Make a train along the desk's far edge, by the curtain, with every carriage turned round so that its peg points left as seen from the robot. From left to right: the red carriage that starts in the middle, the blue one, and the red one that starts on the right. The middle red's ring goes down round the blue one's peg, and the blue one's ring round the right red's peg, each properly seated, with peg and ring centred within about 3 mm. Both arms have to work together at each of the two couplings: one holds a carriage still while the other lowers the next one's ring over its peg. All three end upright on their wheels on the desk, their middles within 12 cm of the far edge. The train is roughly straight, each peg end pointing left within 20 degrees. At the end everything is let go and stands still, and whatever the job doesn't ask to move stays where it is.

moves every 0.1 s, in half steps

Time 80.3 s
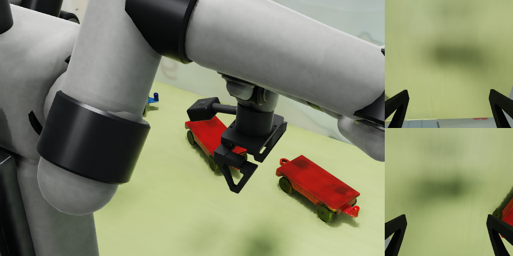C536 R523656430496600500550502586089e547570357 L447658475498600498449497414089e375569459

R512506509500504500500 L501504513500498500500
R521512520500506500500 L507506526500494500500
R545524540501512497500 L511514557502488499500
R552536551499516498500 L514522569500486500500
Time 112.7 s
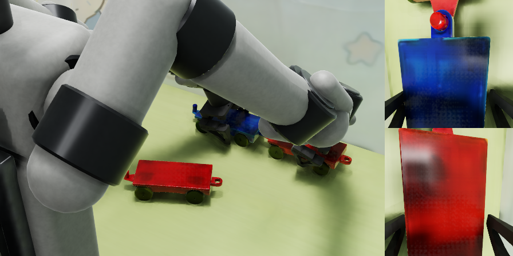C536 R564692492489591540549470582089e535602402 L527693513537592511451530418088e442607462

R500464493 L500456500
R500442493 L491440501
R504432488 L477436488503496501500
R506438480 L463440473503492501500
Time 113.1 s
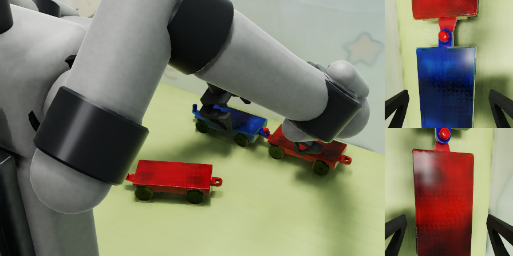C536 R562683492489591540549470582089e539597396 L527684510538592511451530418088e436604465

R490462487 L446462446500484500500
R477482500 L435480432500478500500
R443494525 L430494414500476500500
R418496547 L425504403497474499500
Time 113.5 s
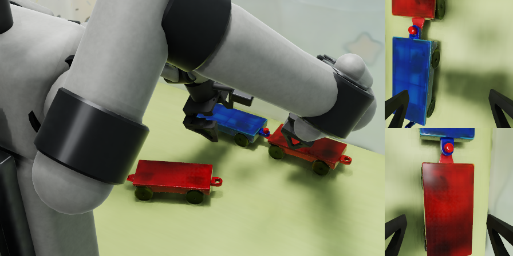C536 R556678492491592539550470581089e540594394 L515677492538591517465531412088e418607467

R394492564502496503500 L422504398496474498500
R380492572502494503500 L421504396496472498500
R385494569 L427506402497474499500
R392494565 L435506408497476499500
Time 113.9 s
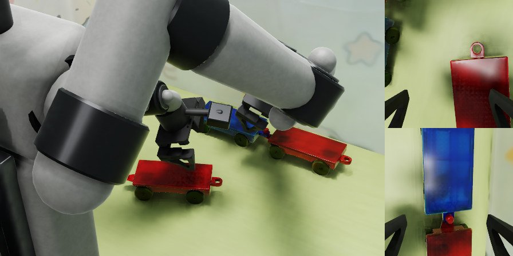C536 R533677505488591540549471582089e534596403 L501677471537590523483531407088e406619460

R414496552 L452502431499482498500
R435498539 L463502446497486499500
R466502521 L477502477498492501500
R486502508 L491500496
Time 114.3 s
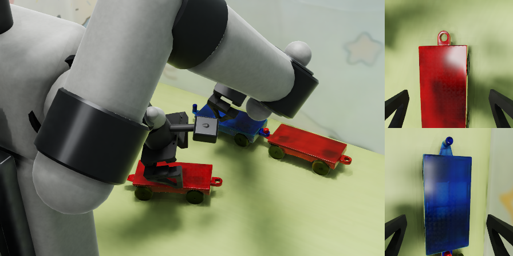C536 R521676513487591540549470582089e528598410 L496677460537590523490529405088e402628452

L495498508
R506504499 L498498508
R504502500 L496498509
R504502500 L498496508
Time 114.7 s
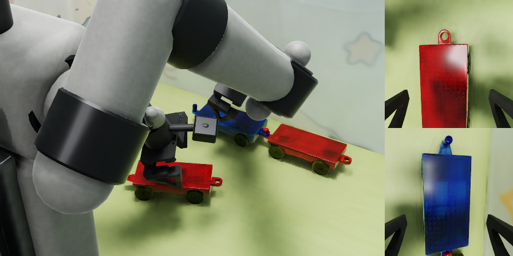C536 R522677512488591540549470582089e528598410 L496678461537590524490529405088e402628453

R503502498 L497498507
L498498504
hold
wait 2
R502510499 L498508504
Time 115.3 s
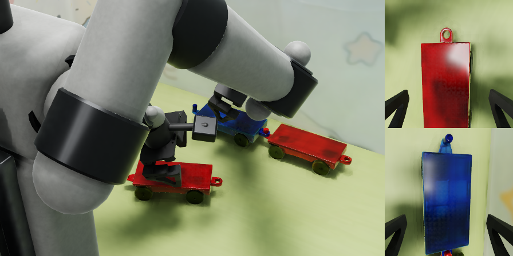C536 R522677512488591540549470582089e528598410 L495678461536590524490529405088e402628453

R503520498 L498518504501498502500
R504538500 L498536508500498504500
R501548506 L503546512501498506500
R499552514 L507550512501500506500
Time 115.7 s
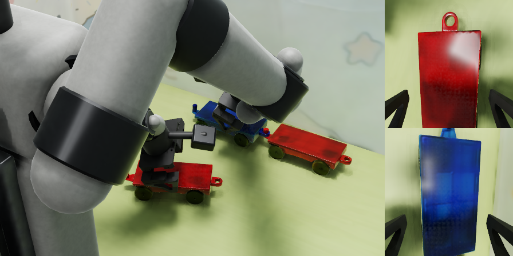C536 R525685512490591540549470582089e525601412 L493685465530591527491531405088e403628453

R497550518 L512548509500500504500
R491538517 L510536505
R488528514 L511524503498502501500
R487510510 L511512498
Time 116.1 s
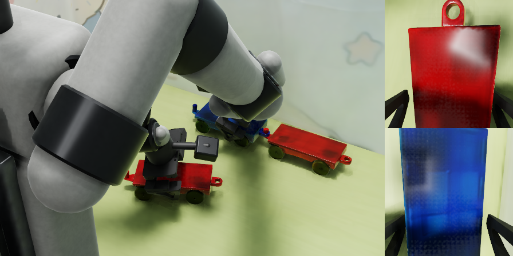C536 R527692515490591540549470582089e518603418 L493692468527592528491531406088e405629452

R486504504 L510504494
R491500501 L510500489
R493502500 L508500490
R496502500 L508500490
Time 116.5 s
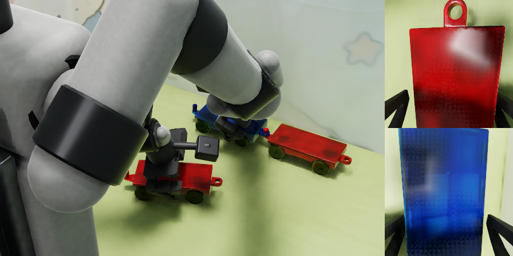C536 R526692515490591540549470582089e518603418 L494692468527592528491531406089e406629452

R496502500 L508500490
R491500501 L506500494
R496498500 L504500495
L502500496
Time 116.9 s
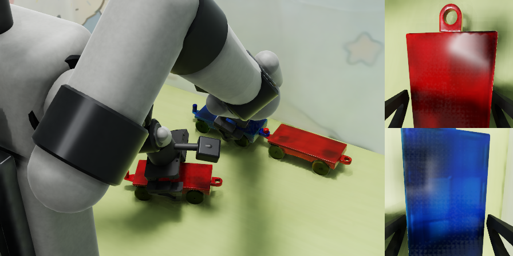C536 R525692515489591540548470582089e518604418 L494692467528592527490531405089e406629452

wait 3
R500500500500500500495 L502500499497500499495
R502500499500500500495 L500500500499500498495
R502500499500500500490 L498500501500498500490
R503500501500500500490 L497500502501498502490
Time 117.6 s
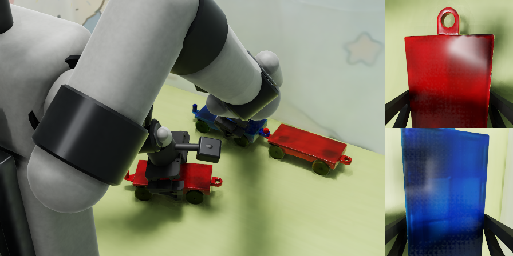C536 R525692516489591540548470582079e518604418 L495692467529592526490530405079e406629452

R500500500500500500490 L497494502501498502490
R497500499500498500490 L497486502500498500490
R500500500500500500495 L499472505500500500495
R503502501500500500495 L498464513500500500495e499478522
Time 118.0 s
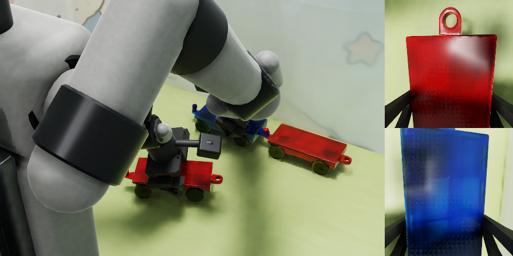C536 R525692516489591540548470582076e518604418 L495690466529592526490530405077e406628453

R502502499500500500495 L490464538503506501495
R498500501500500500505 L485464565504510500505
L480476594503514501500
L476486608503518501500
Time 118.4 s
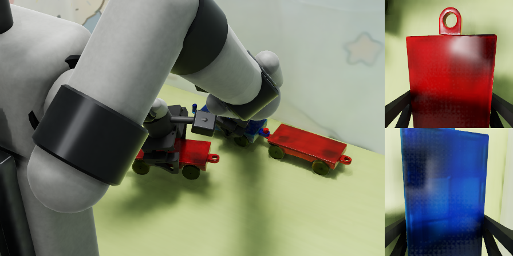C536 R525692516488591540548470582076e518604418 L494684476532592523484529406077e403617461

L467494627504520502500
L465496636504522502500
L465494643504524502500
L468492641503524501500
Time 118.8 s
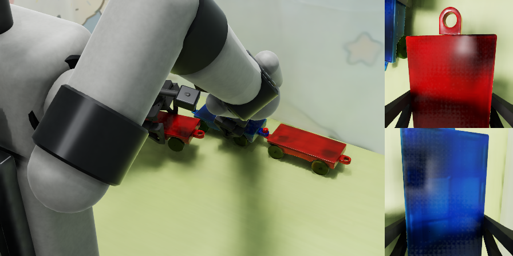C536 R525692516488591540548470582076e518604418 L487685505535592517466529411077e399601468

L471492634503520501500
L473494621503520501500
L481498593500518500500
L492496572500516500500
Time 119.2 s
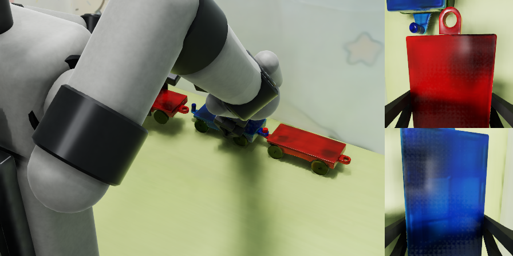C536 R525692516488591540548470582076e518604418 L481685527536592513455529416077e401599470

L501496544502510499500
L508494521501506497500
L508496505
L507494503
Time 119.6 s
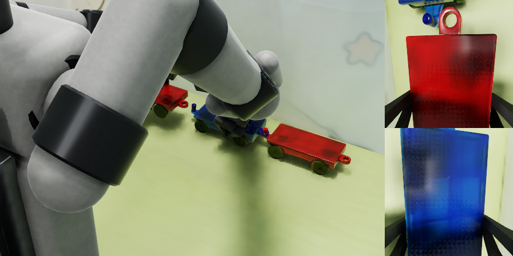C536 R525692516488591540548470582076e518604418 L481684532537592512451530418077e404599470

L501496502
L502496503
L502496503
L502496503
L501496502
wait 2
L504498507
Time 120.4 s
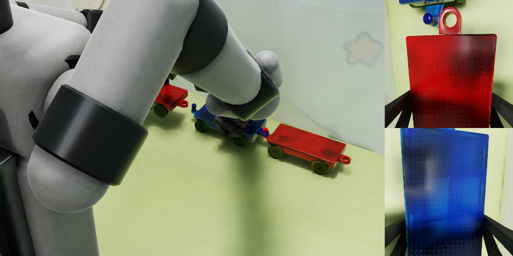C536 R525692516488591540548470582076e518604418 L481684533537592512451530418077e404599470

L510498513
L519500519
L527502521
L525504518
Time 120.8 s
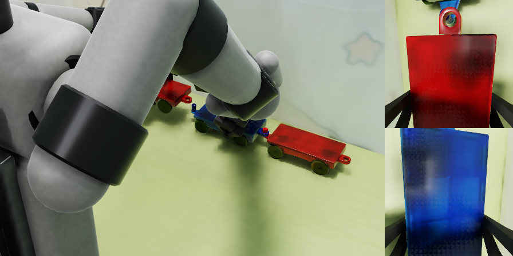C536 R525692516488591540548470582076e518604418 L484684537537592512451530418077e410601471

L522504510
L513504502
L506504499
hold
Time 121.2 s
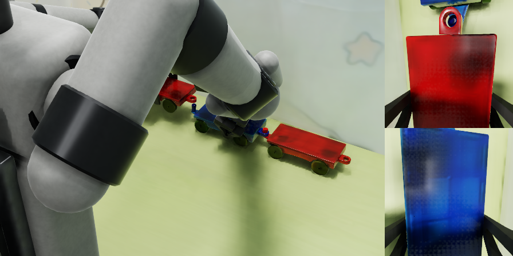C536 R525692516488591540548470582076e518604418 L486685538537592512451530418077e413601471

hold
hold
hold
L502504499
L502508499
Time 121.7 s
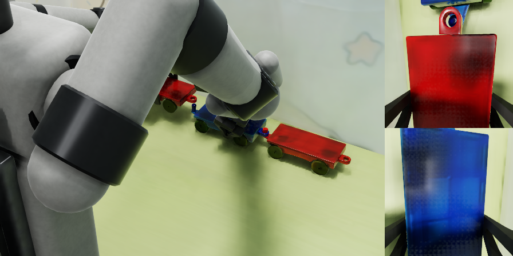C536 R525692516488591540548470582076e518604418 L486685539537592512451530418077e414602471

L502510499
L502510499
L501512497
L501514497
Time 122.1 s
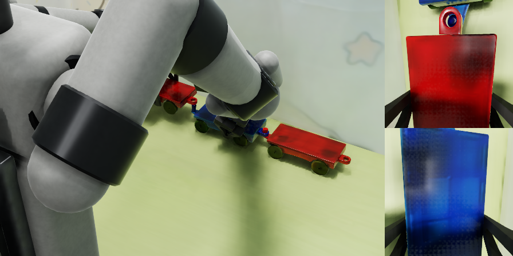C536 R525692516488591540548470582076e518604418 L486686538537592512451530418077e415602470

L500514500
L500514500
L502510499
L502510499
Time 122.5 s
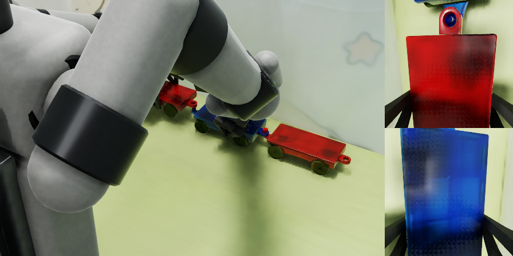C536 R525692516488591540548470582076e518604418 L486688538537592511451530418077e416603470

L500512500
L500514500
L500516500
L500514500
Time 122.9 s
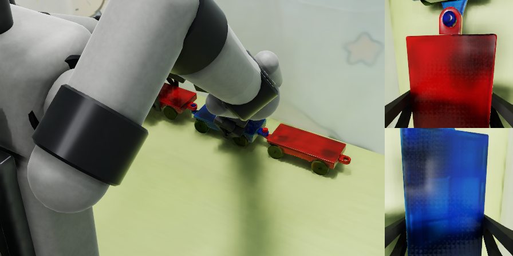C536 R525692516488591540548470582076e517604418 L486690539537592511451530418077e417604470

L499510498
L500510500
L500512500
L500512500
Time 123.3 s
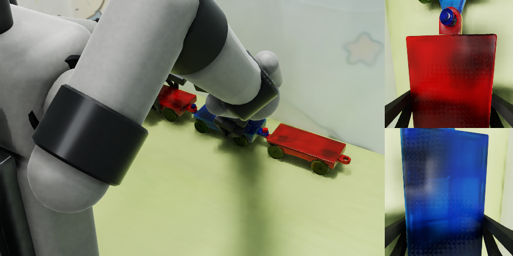C536 R525692516488591540548470582076e517604418 L486692539537592511451530418077e418605470

L502508499
L500504500
hold
hold
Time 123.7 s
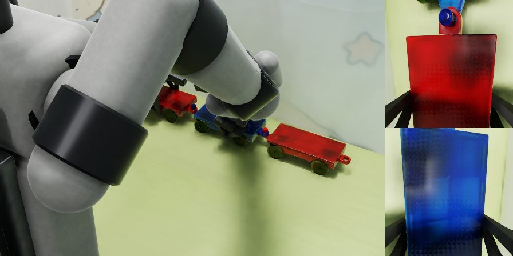C536 R525692516488591540548470582076e517604418 L486692539537592511451530418077e419605469

hold
hold
hold
hold
hold
